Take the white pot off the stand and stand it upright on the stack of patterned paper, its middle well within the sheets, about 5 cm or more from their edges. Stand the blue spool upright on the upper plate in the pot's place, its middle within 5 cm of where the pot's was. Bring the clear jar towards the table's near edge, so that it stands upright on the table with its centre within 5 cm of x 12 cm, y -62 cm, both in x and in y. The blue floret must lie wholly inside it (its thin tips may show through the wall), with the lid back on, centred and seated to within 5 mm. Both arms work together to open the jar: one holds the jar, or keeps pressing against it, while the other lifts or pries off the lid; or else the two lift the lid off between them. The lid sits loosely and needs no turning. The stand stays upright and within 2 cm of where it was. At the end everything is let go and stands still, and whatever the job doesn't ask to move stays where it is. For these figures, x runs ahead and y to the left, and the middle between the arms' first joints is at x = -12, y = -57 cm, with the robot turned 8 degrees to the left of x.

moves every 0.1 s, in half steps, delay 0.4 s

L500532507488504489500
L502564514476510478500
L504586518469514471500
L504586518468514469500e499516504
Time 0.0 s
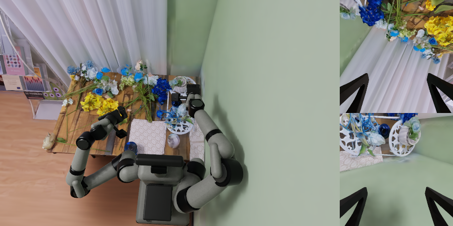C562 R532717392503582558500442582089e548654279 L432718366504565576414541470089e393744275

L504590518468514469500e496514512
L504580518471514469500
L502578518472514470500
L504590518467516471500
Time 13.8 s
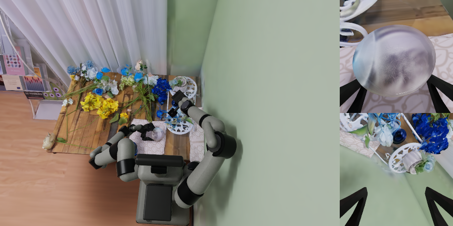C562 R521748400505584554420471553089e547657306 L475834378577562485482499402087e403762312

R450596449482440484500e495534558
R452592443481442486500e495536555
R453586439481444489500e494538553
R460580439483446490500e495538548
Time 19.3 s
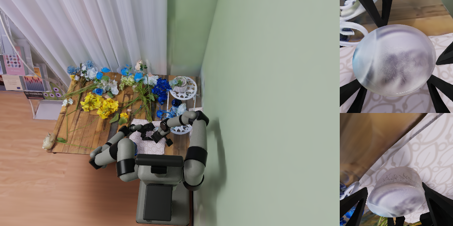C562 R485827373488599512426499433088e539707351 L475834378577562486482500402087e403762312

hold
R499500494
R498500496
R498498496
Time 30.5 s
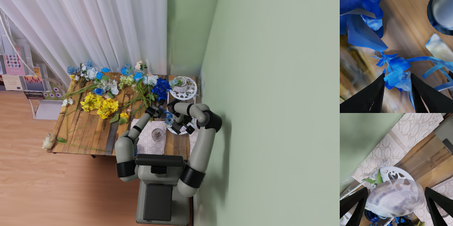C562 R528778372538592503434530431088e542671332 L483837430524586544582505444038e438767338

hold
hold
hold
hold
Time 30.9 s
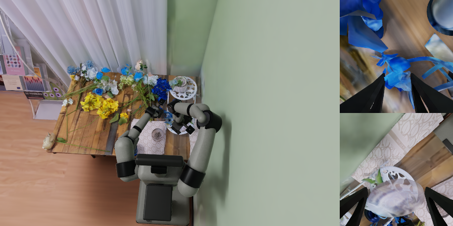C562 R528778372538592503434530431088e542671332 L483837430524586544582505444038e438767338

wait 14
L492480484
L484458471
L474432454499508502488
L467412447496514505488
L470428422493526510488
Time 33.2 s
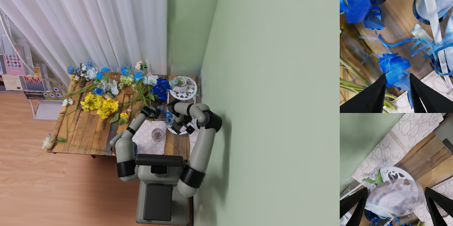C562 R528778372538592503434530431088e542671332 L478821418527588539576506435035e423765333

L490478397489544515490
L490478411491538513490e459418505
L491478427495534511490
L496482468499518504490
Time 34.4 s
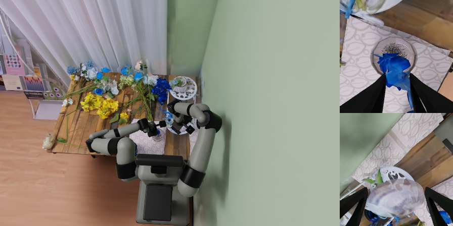C562 R528778372538592503434530431088e542671332 L477816375525597506530498404035e402741330

hold
hold
hold
L503528502
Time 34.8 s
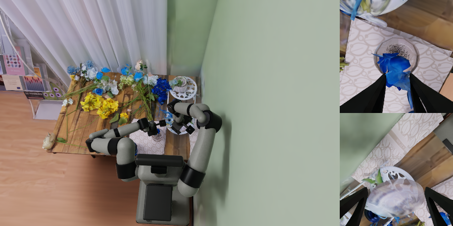C562 R528778372538592503434530431088e542671332 L477815376525597507530499404035e403741330

L509558504
L510564497
L514560483
L509560474493500500490
L502568460489500502490
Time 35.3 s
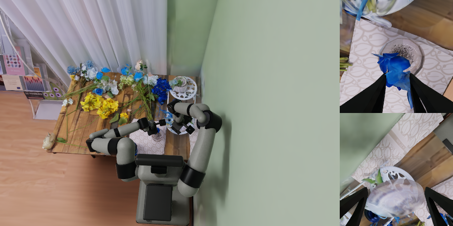C562 R528778372538592503434530431088e542671332 L477820381524596511530503405035e404743331

L497560449483500503490
L494550439480500503490
L493548438480500503490
L490548439480500503490
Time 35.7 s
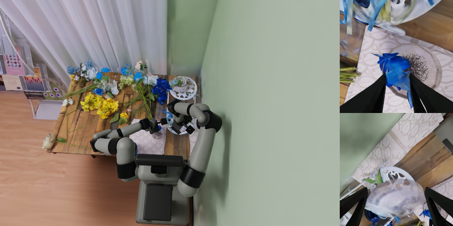C562 R528778372538592503434530431088e542671332 L479823386526595517530509405035e406746331

L491548437480500503490
L491548437480500503490
L491548437480500503490
L490548439480500503490
L490548439480500503490
L492540440480500503490
L492530443480500503490
L492522443480500503490
L493516445480500503490
L493508455483500503490
L494502464486498502490
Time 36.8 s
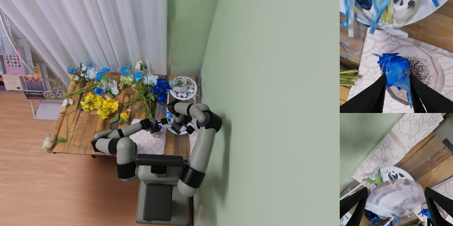C562 R528778372538592503434530431088e542671332 L480823387526595517530509405035e407746332

L495494472489500502490
L498484482493500500490
L500472490
L501466491
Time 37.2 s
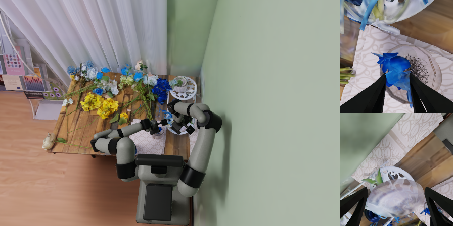C562 R528778372538592503434530431088e542671332 L479823382525596511530503405035e406745331

L498478496
L498492496
L499502492
L500502490
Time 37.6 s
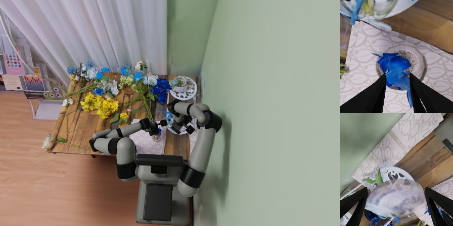C562 R528778372538592503434530431088e542671332 L479819379525597508530500405035e405744331

L500502490
L499502494
L501502496
L501502496
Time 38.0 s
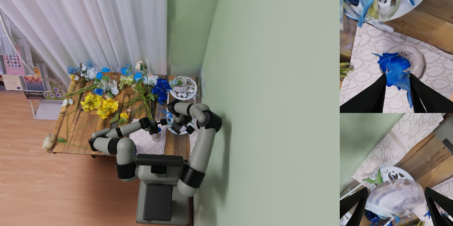C562 R528778372538592503434530431088e542671332 L479818380525597508530500405035e405743332

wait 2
L498510482
L497522463
L495534469
L496542482
L501524498
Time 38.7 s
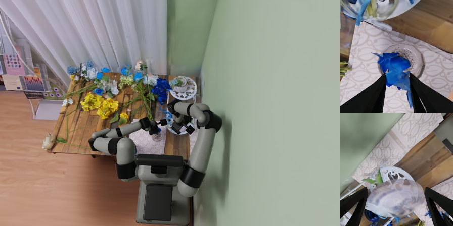C562 R528778372538592503434530431088e542671332 L479817379525597507530499405035e405743331

L499510504
L505502504
L502502504
L502502504
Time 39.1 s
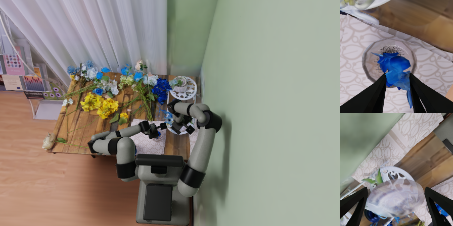C562 R528778372538592503434530431088e542671332 L477824374524597506531498405035e404745329

L502502504
hold
hold
hold
hold
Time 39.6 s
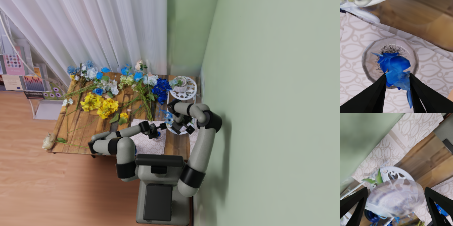C562 R528778372538592503434530431088e542671332 L478823374525597506530499405034e404746329

L505502504
L509504509
L505504506
L504504505
L504506508
L505506506
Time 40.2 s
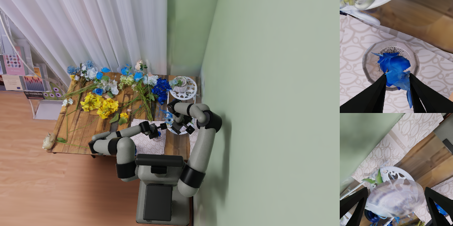C562 R528778372538592503434530431088e542671332 L479824375525597507530499405034e405746329

L502508504
L500512500
L497510500
L500512497
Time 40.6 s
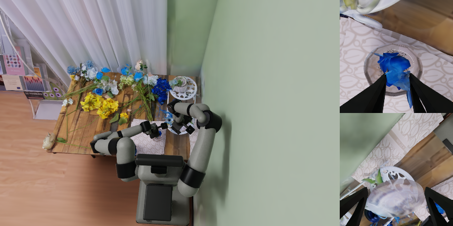C562 R528778372538592503434530431088e542671332 L480825376525597508530500405034e406747330

L500514500
L498512499
L500506497
hold
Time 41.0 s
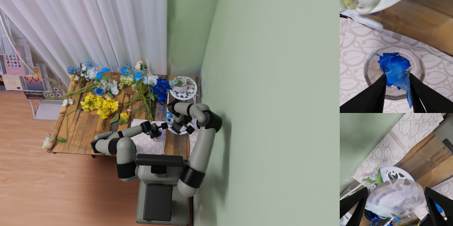C562 R528778372538592503434530431088e542671332 L480827376525597508530500405034e407748330

hold
hold
L498500499500500500515
L500500500500500500515
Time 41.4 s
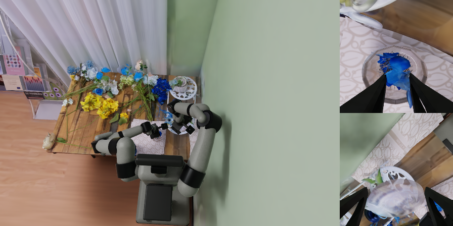C562 R528778372538592503434530431088e542671332 L480828376525597508530500405034e407749330

L500500500500500500511
hold
hold
hold
hold
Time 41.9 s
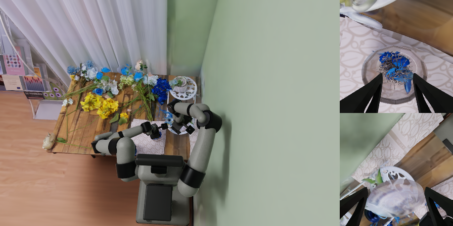C562 R528778372538592503434530431088e542671332 L480828376525597508530500405047e407749330

L493472500
L487444498500502497500
L469448505500512483500
L449468520503520472500
R474522506501500508490 L428492522503522472500
R448542514503500517490 L432500520503522472500
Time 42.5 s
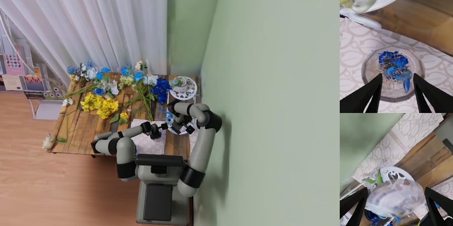C562 R528778372538592503434530431088e542671332 L480824374526596506529499404047e404745328

R419566520503500527490 L438504517502522470500
R399580521504498532490 L441508509501524468500
R393586519503498534490 L440510511501524468500
R395586516503498534490 L445508512501522468500
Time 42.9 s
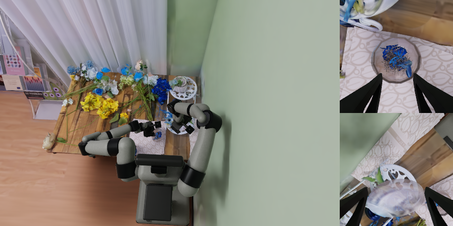C562 R523783375531595505431527433088e542675335 L471820379552585501509496400047e395735322

R391584518501498536490 L450506511499522467500
R392584516501498536490 L456504510500524466500
R405572513501498530490 L480500508501514478500
R419562506500498524490 L500500503499502492500
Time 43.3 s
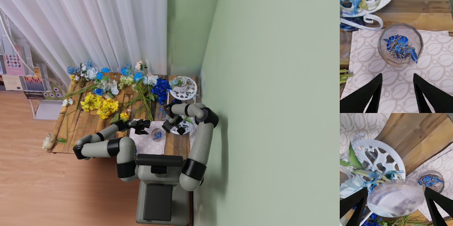C562 R505797381512599510427515434088e542685342 L461821381568573493492498400047e393735319

R450532501499498514490 L510492503
R477512494498500506490 L505494504
R490500493 L503494502
R494500495 L503494502
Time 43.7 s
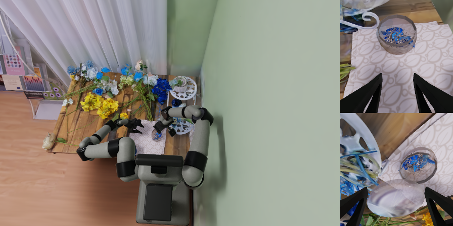C562 R488811385491599513425502434088e541697348 L454822382576563486482500402047e394740319

R494500495 L503496502
R494500495
R494498498
R496500499
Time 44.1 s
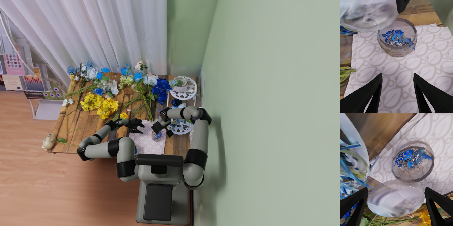C562 R486812385489599512425500434088e540701350 L455821382577562486482500402047e394741319

hold
hold
hold
hold
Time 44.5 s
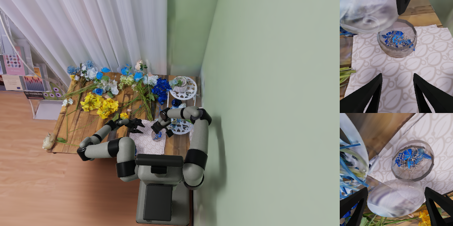C562 R486812385489599512425500434087e540701350 L455821382577562486482500402047e394741319

R494512474508498496490
R490524446515498489490
R496520450507500490490
R498518459509500491490
R498522459515502489490
R500522453508500489490
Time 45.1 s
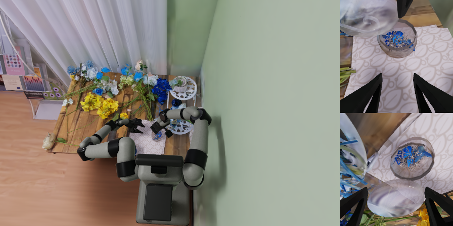C562 R484814381491598518426506433087e540700350 L455821382577562486482500402047e394741319

R498520476
R504524498
R510528503
R509528501
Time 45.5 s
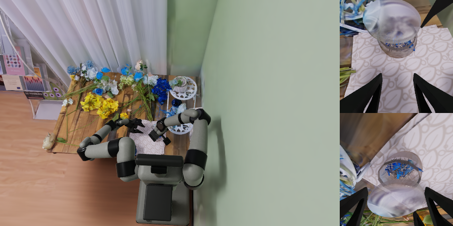C562 R482817372497597524427514434087e539701350 L455821382577562486482500402047e394741319

R505524504
R506524505
R508516503
R506508502e510510500
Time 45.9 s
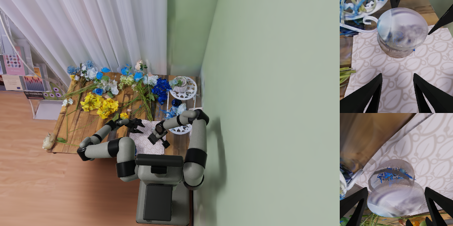C562 R481821371497597523426514434087e537704351 L455821382577562486482500402047e394741319

R510504507e513508499
R515502511
R521502512
R517502514
